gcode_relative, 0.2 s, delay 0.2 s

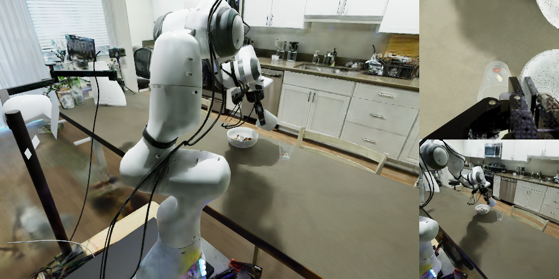R 634 138 186, 19 -25 -95, 77 64 -1, 8. Camera -276 -360 640, 65 59 -48, 67 -74 0

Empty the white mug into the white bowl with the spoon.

G91 G1 X-12.3 Y-16.3 Z-2.9 A3.9 B3.2 C0.2 S0.0
